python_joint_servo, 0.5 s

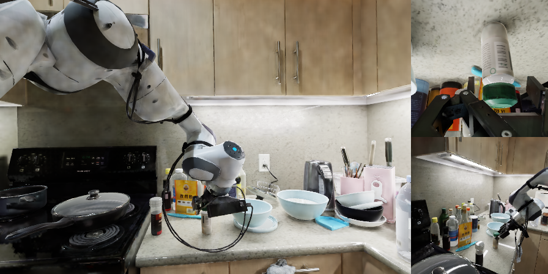R joints 8 36 -17 -102 79 139 -110, 737 -8 94, 48 48 -74, -71 71 0, 66. Camera 25 -323 387, 92 40 -1, 40 -92 -2
arm.servo_j([0.135, 0.625, -0.294, -1.774, 1.380, 2.425, -1.925])
arm.gripper.move(0.066)

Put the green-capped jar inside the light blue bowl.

arm.servo_j([0.131, 0.654, -0.279, -1.743, 1.425, 2.438, -1.936])
arm.gripper.move(0.013)
